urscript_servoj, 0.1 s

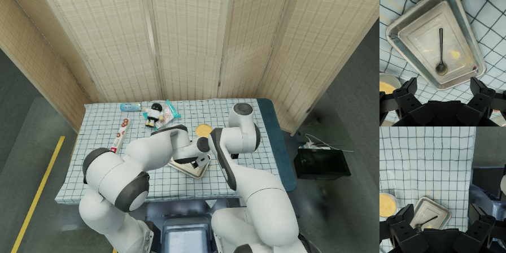R joints 1 -41 1 -153 -1 113 45, 337 -244 316, 2 -2 -100, -100 -3 -2, 85. L joints -45 5 4 -141 39 147 30, 402 -40 131, 32 20 -93, -51 86 1, 85. Camera -138 -46 1253, 54 0 -84, -2 -100 -1
servoj([0.0112, -0.7158, 0.0153, -2.6620, -0.0137, 1.9689, 0.7858]) # right
rq_move(0) # right
servoj([-0.7895, 0.0804, 0.0752, -2.4677, 0.6820, 2.5580, 0.5292]) # left
rq_move(1) # left

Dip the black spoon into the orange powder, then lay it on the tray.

servoj([-0.7883, 0.0907, 0.0742, -2.4542, 0.6820, 2.5534, 0.5287]) # left
